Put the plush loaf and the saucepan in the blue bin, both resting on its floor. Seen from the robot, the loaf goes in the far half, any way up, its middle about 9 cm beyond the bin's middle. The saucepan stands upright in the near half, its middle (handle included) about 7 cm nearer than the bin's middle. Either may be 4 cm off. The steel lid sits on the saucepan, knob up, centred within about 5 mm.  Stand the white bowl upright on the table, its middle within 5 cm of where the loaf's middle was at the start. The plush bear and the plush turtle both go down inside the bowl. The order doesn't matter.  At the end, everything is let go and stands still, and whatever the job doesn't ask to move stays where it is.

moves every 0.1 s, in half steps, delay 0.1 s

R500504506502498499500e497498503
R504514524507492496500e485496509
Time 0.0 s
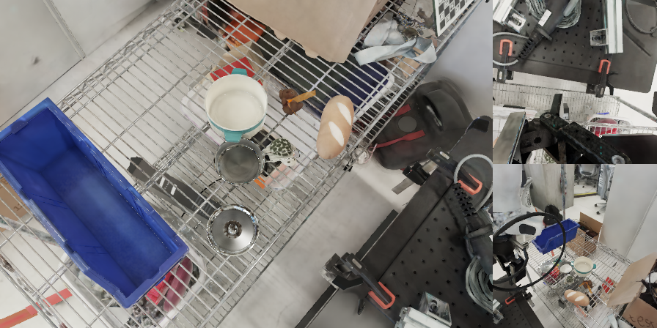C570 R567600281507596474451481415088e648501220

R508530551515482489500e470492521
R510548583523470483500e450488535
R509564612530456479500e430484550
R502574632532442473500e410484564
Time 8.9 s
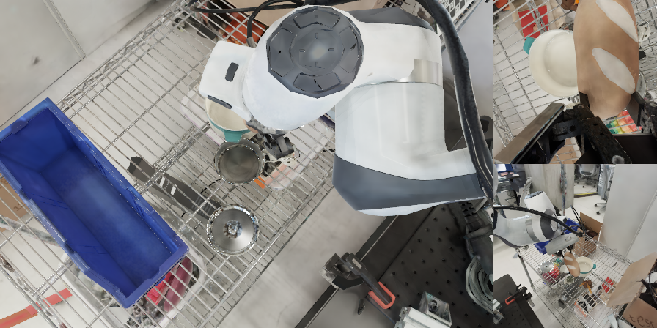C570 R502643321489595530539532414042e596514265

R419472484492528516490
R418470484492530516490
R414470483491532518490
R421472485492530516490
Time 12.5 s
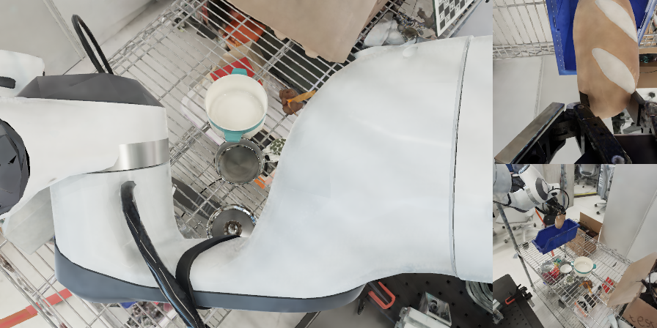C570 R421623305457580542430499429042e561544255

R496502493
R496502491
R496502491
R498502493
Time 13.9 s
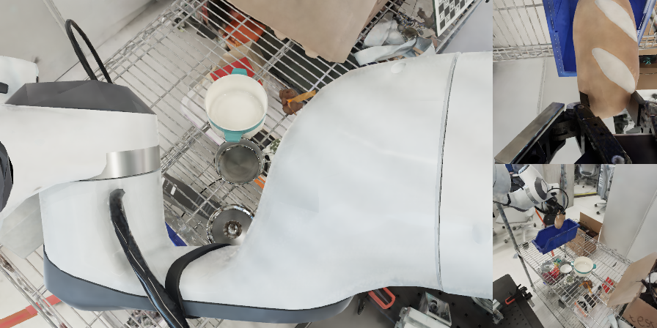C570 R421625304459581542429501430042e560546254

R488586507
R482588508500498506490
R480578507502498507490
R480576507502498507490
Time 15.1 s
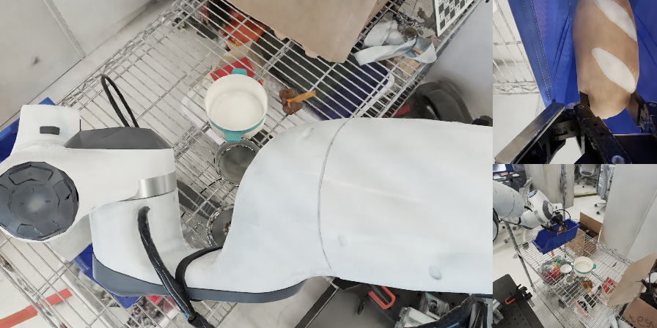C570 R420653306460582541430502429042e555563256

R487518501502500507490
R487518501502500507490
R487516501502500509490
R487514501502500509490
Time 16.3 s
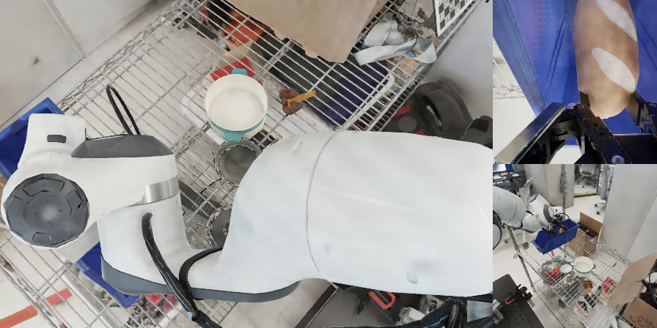C570 R418658307458581542430501429042e554568256

hold
hold
R502502499498500500517
R502502499499500498517
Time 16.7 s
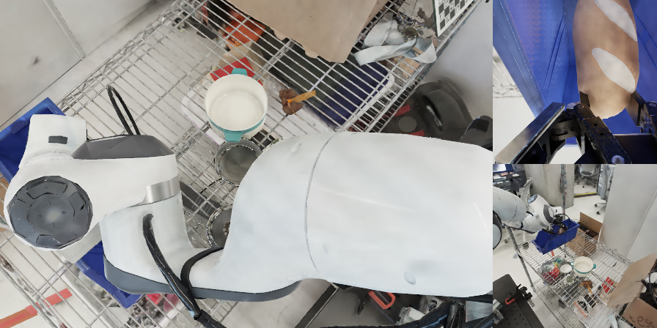C570 R418658307458580542429500429042e554568256

R502502499499500498517
R502500499499500498512
hold
hold
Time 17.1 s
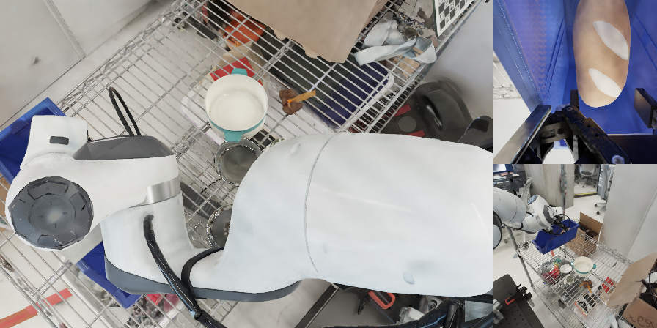C570 R418659307458580542429500429059e554569256

hold
hold
hold
hold
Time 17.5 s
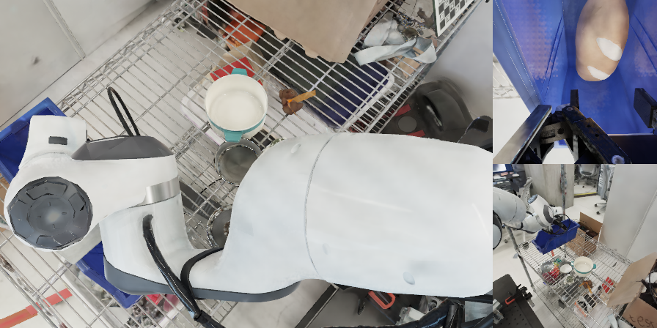C570 R418658306458580542429500429059e554569256

hold
hold
R512468493
R523436483
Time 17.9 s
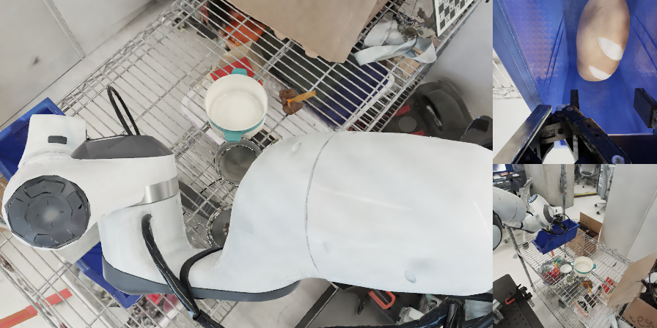C570 R418658307458581542429500429059e554569256

R549426483492506500500
R578428484486514499500
R605452493478524499491
R621476501474530498491
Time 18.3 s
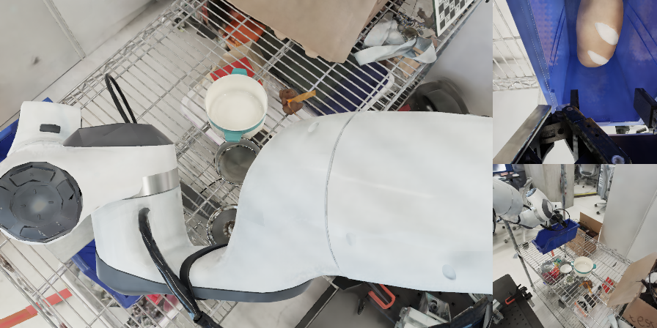C570 R421649306459581541427498431058e556559256

R611494501476528498493
R613502501473528500495
R615502500473532501495
R601500498474528504495
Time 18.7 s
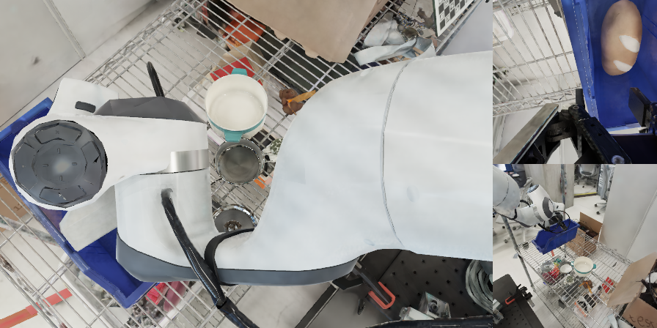C570 R434647309466586537419492442047e561547258

R603496501474530504496
R607496502472532505495
R595496501476528506500
R598496502476530506500
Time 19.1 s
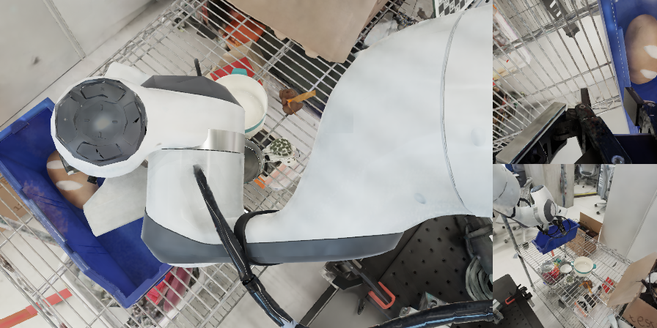C570 R445648310470590531412487454040e566540260

R604500503474532506500
R593500500478530505500
R596502505476532504500
R598504506476534506500
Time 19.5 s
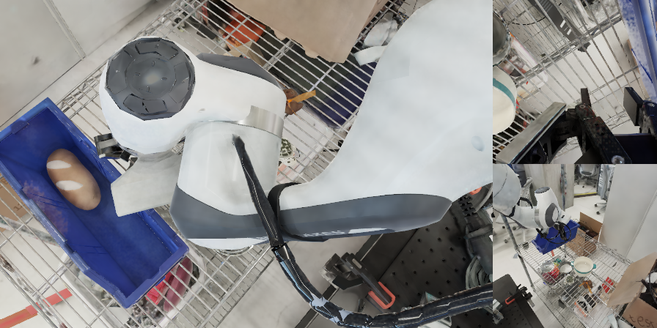C570 R459649313474594523407482469040e573533264

R588504503478530507500
R593506507478532507500
R597508508476534504500
R587508507480530505500
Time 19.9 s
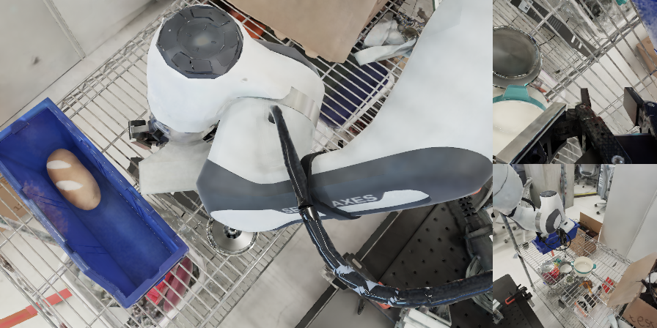C570 R470652315476596515404478485040e578529267

R590508510480532505500
R594510511478532505500
R584508509481530503500
R590508512481530503500
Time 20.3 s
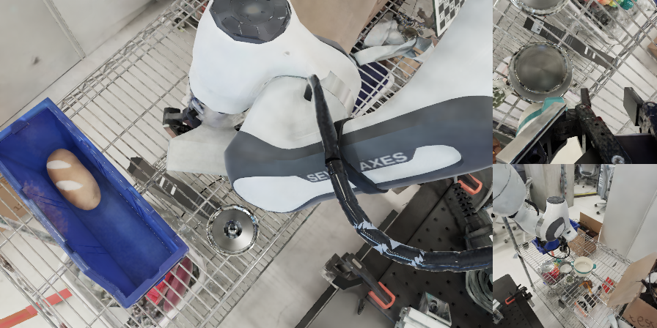C570 R482655317477597506403477502040e584526271

R594510513481532503500
R584508511483528504500
R590508512483528504500
R587508514483528504500
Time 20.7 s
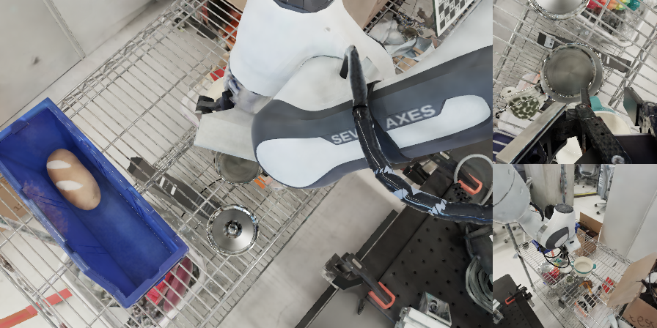C570 R493657319477597498404478518040e590524275

R585508513483526502500
R565502510489520501500
R556502508492518500500
R551500502492516500500
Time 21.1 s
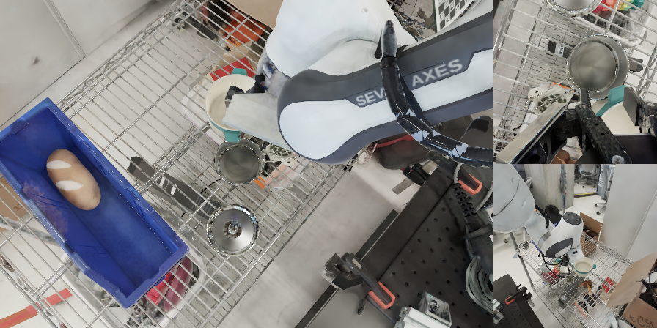C570 R502659321476597492407479529040e595523278

R549500502492516500500
R549500504492514500500
R546498505494512499500
R542498504494512499500
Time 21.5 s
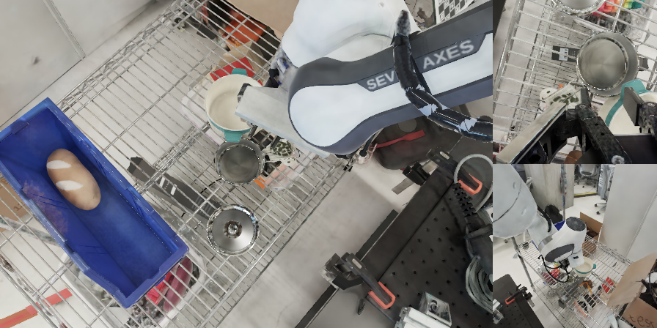C570 R507661321474596489409480537040e597522279

R540498504494512499500
R539496501494510499500
R540496504497510497500
R534496502497508497500
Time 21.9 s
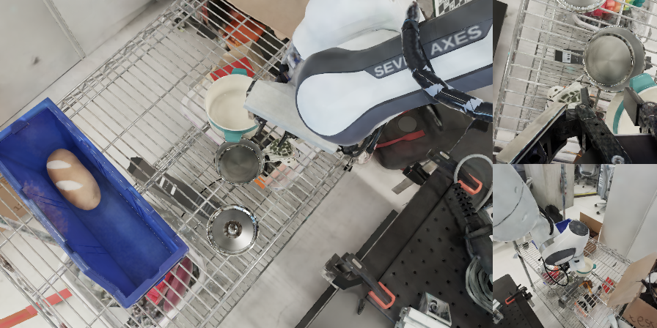C570 R509661322474596487410481540040e599522280

R529494501499506498500
R525494500
R523494500
R523494500
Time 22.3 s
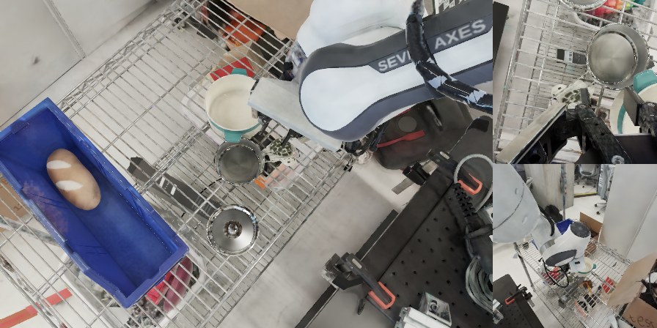C570 R511662322474595486411482542040e600522281

R523494500
R520494501
R514494501
R508496500
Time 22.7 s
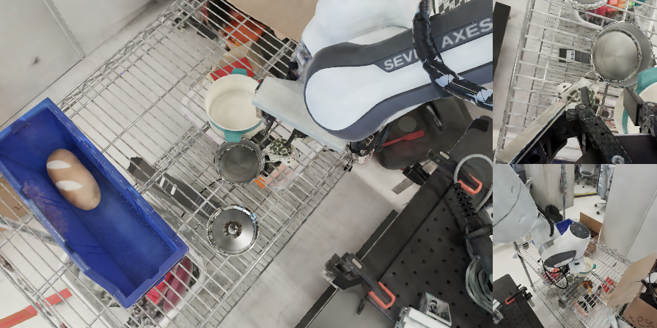C570 R513661322474596486411482543040e600521280

hold
hold
R498502501
R497502503
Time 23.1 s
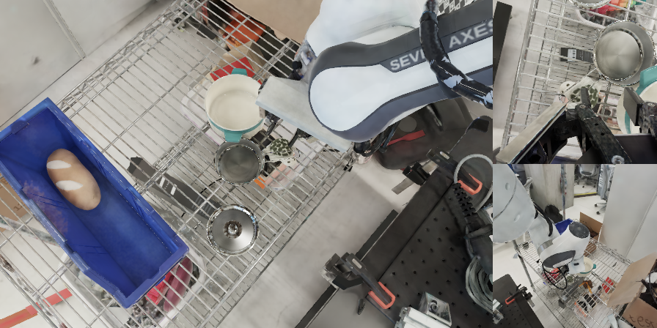C570 R514660322474596486411482543040e601520279

R497502503
R497502503
R497502503
R497502503
R495502503
R496502501
R496502501
R496502501
R496502501
R496502501
R495502503
R495502503
R497502503
R498502501
hold
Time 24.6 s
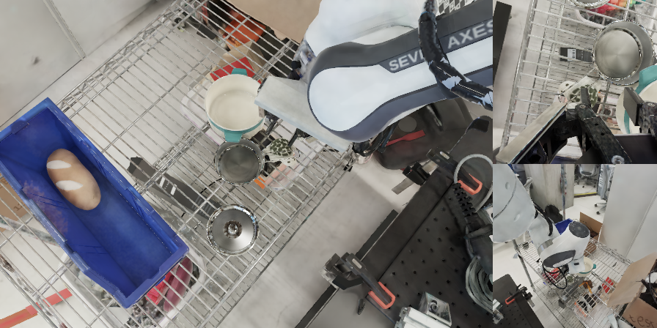C570 R514660322474596486412482543040e601521279

hold
R489528487500500500491
R480552474500498500491
R470572464500498500487
R468578463500496500495
R474562473
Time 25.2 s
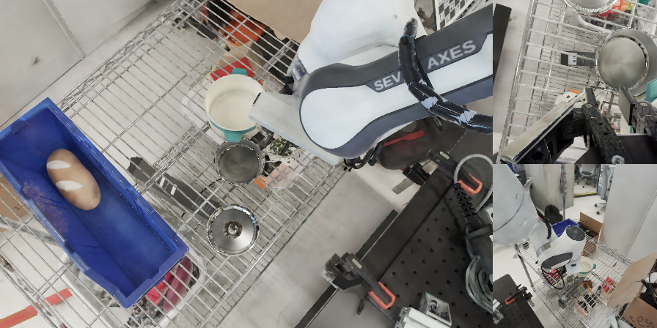C570 R511667318474596486411483543027e598524281

R480552483
R484542490
R487536493
R487532495
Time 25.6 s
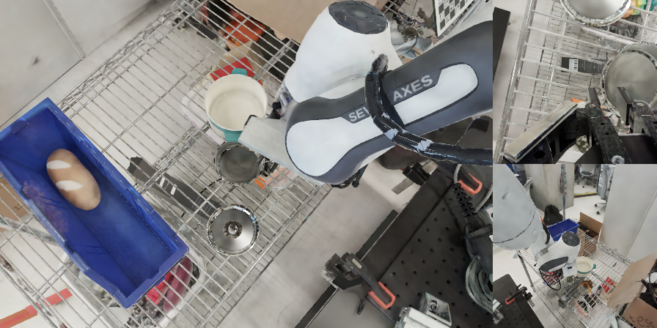C570 R508675313474595485411483543024e593529283

R490522498
R494520500
R496518501
R498518501
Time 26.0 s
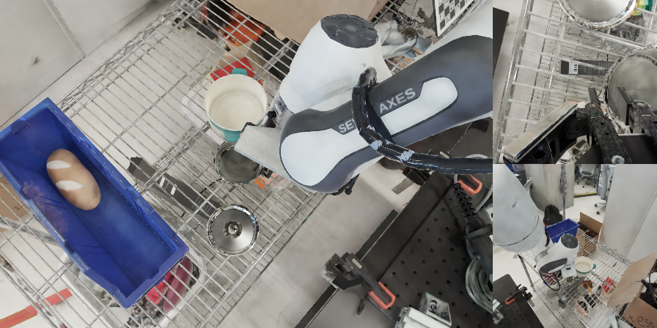C570 R507679312474595485411483543024e591532284

R498520501
R498520501
R498518501
R497512503
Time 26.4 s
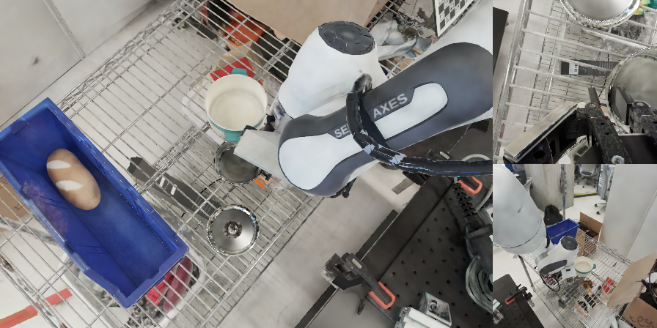C570 R507682312474595485411483543024e590534285

R499506504
R499500504
hold
hold
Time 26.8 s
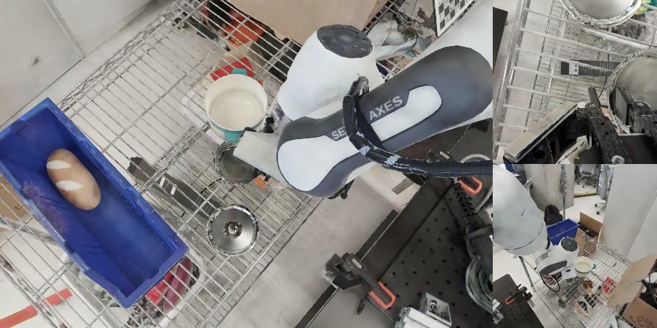C570 R506683312474595485411483543024e589535286

hold
hold
hold
hold
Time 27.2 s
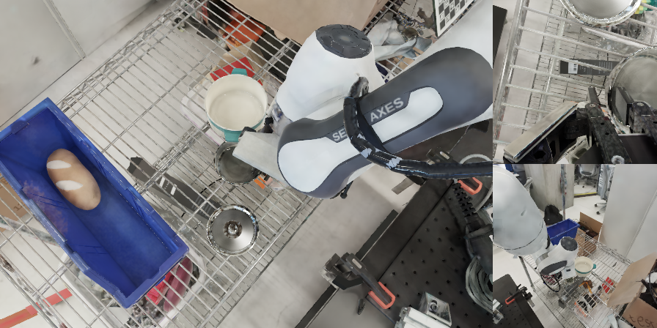C570 R506683312475596485411483542024e589535286

hold
R502500499500498500475
R502500499500498500475
R502500499500500500477
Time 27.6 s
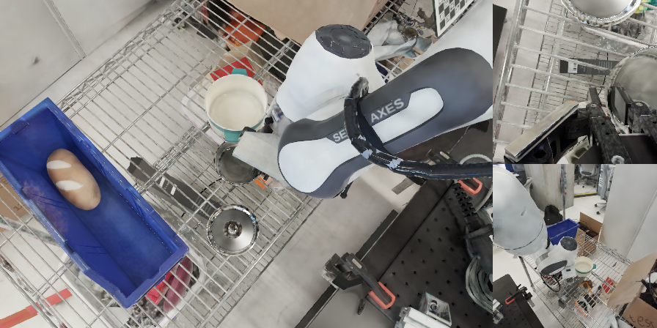C570 R506683313475596486411483542023e589535286

R502500499500500500487
hold
hold
hold
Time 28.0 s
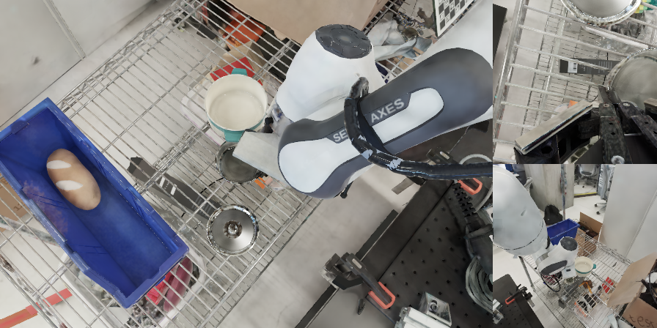C570 R506683313475596486411483542003e589535286

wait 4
R501490478
R502480457
R502458441498504500496
R502436435498508501496
R499394448493522504496
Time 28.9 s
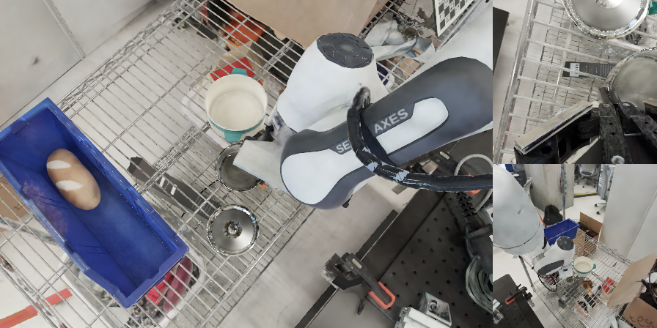C570 R506682308474596485411483542003e590533284

R498360460490532506496
R486346472486540507496
R477348476484542504496
R451368473483542504496
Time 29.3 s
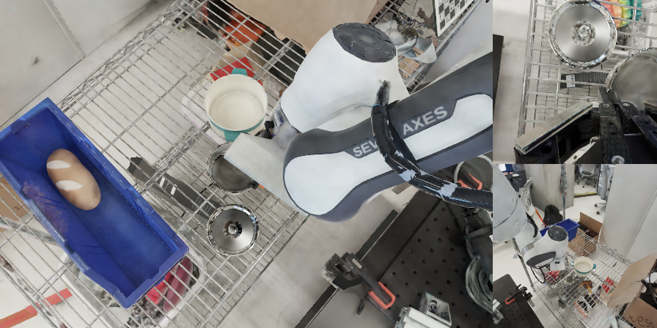C570 R502666302468594486419481556003e594523277

R423388469480542505496
R411414468482538506496
R402432471483534504496
R401442475483530504496
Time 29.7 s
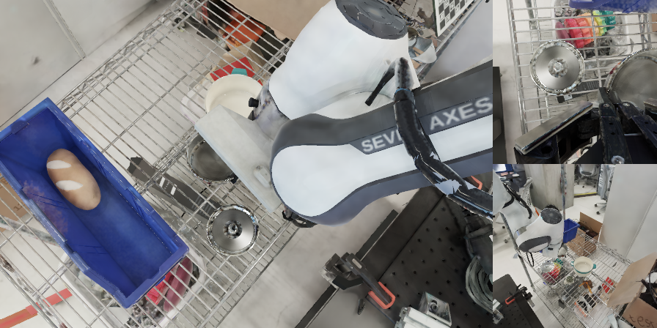C570 R493651299462592488433483572003e596517270

R425458485485522502496
R422462489485520502496
R419464488484522504496
R405462485484524504496
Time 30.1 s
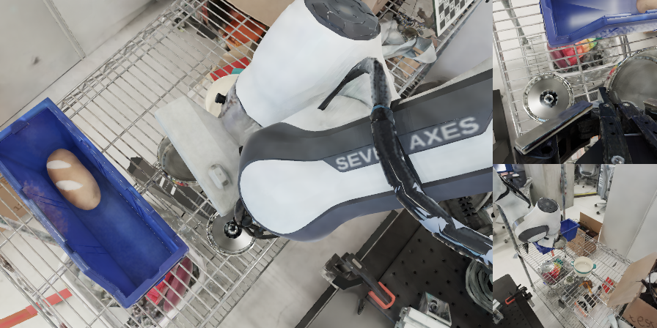C570 R482645296459591488443485581003e593517267

R421472486487518503496
R417478477487514503496
R415482470487514503496
R407482467489514501496
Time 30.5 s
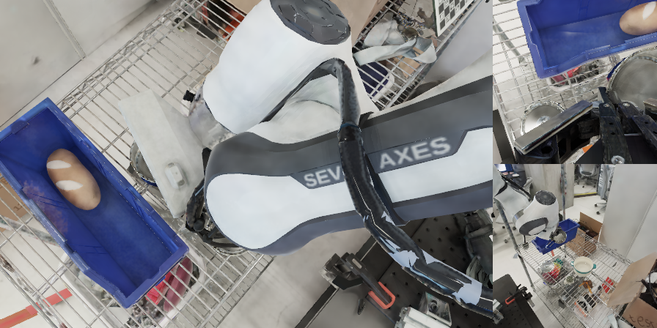C570 R472641293456589489452487586003e589518265

R404488455489510501496
R402492449492508500496
R408498448494504500496
R427502463
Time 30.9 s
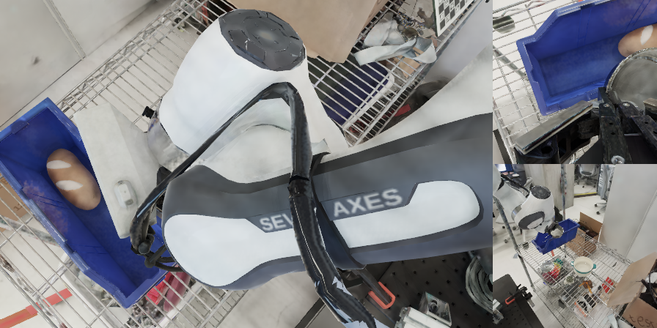C570 R461639286454588489457489589003e583521262

R437504470
R444504478
R448502479
R451500480
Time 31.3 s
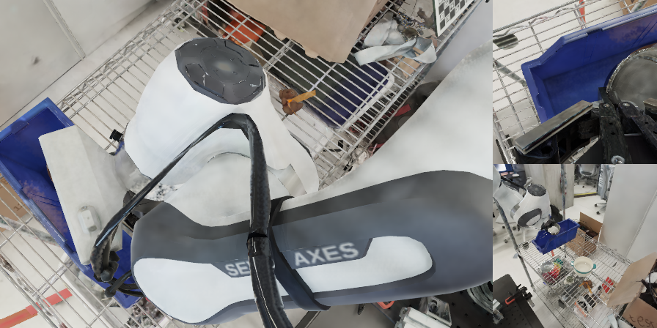C570 R454640281454588488457489590003e579524261

R457500481
R463500484
R466498487
R468498488
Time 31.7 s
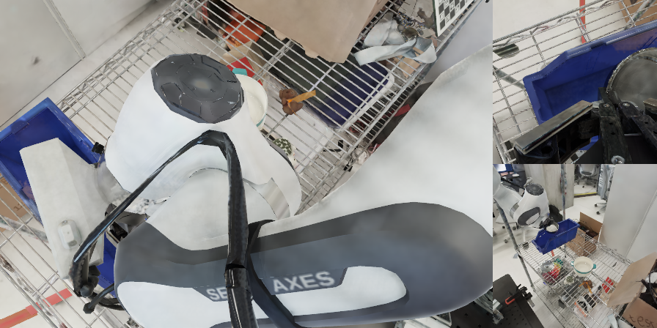C570 R449640277454588489457489590003e576526259

R470498488
R470500486
R476500490
R479498495
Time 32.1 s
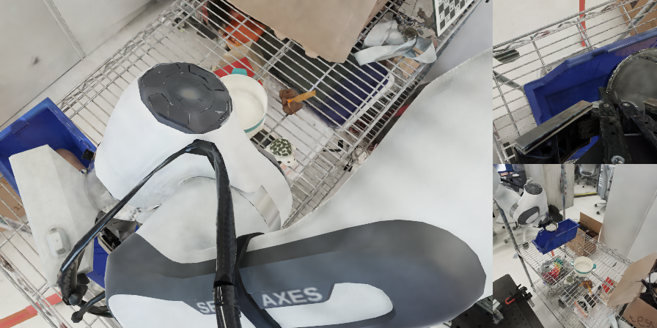C570 R447640275453588489457489590003e575527258

R484498498
R485496500
R486498499
R486498499
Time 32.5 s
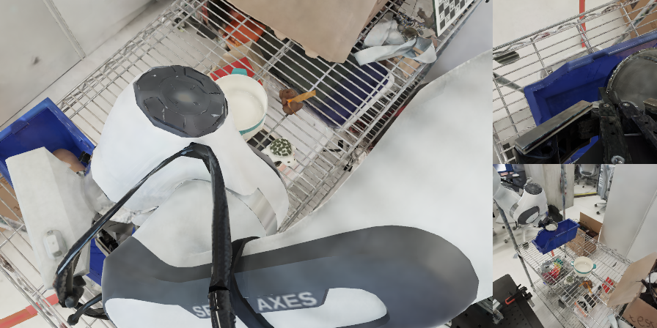C570 R446640275453588489457489590003e574528258

R488498499
R490498500
R494500499
hold
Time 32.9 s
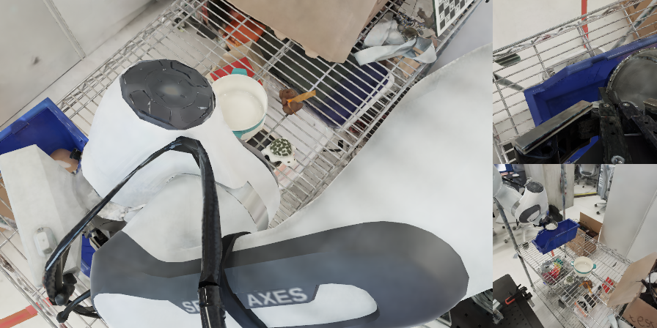C570 R444640275454588487457491590003e573528258

hold
hold
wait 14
R504528501503500495496
R501556502508500492496
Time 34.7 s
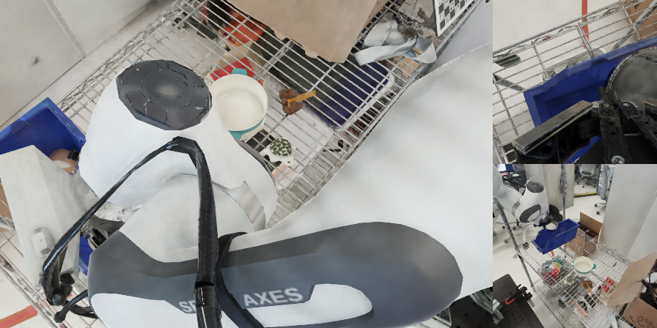C570 R444640275454588487457491590003e573529258

R502582500511500488496
R496596499514500487496
R488598499514500487496
R481594501516500487496
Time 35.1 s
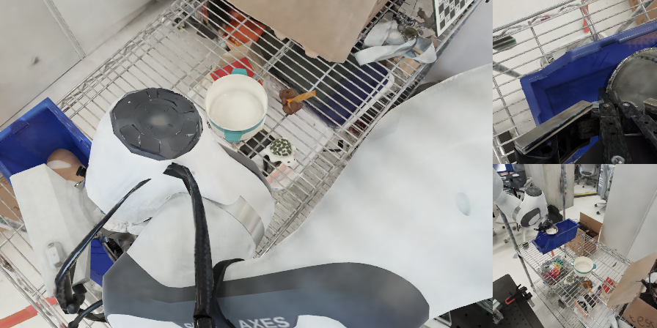C570 R447649275460591491456489589003e570531256

R477588502515500489496
R476584504515500489496
R477580502513500489496
R479578503513500491496
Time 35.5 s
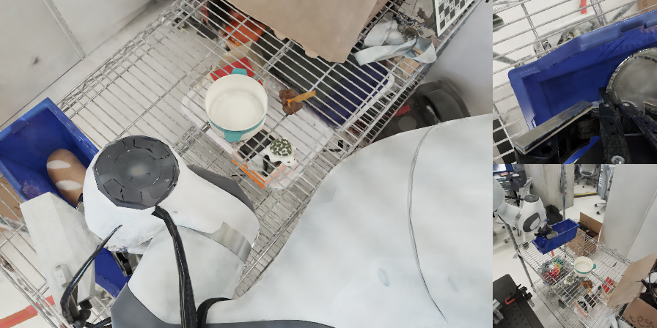C570 R447662275468595500455485588003e563539251

R481574503508500494496
R483570502505498495496
R483554504
R483546504
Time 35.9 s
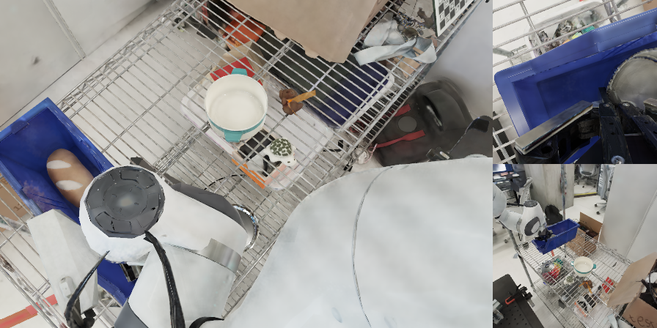C570 R446672275472596504455483587003e559546248

R483540502
R485536500
R485532500
R485530500
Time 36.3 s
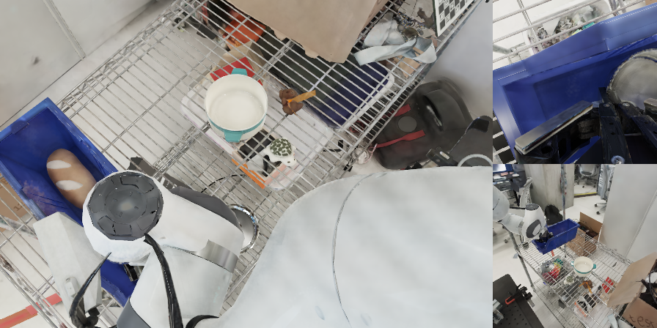C570 R446677275473596504454483587003e557549249

R485530500
R485532500
R485532500
R485526500
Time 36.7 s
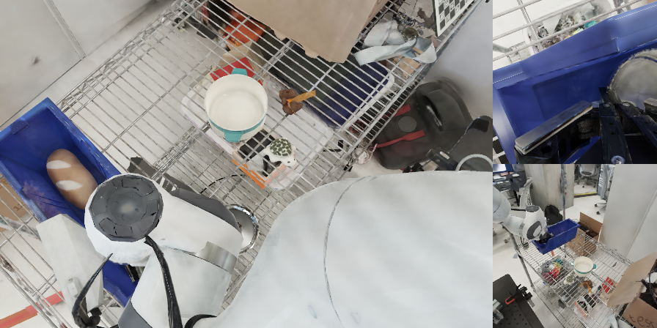C570 R446679275473596504454484587003e556551249

R485520500
R485516500
R485512500
R487510501
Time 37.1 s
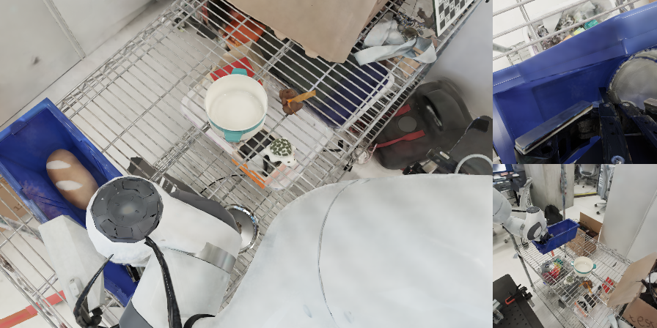C570 R446681275473596504454484587003e556552249

R490508500
R494504499
R499502498
hold
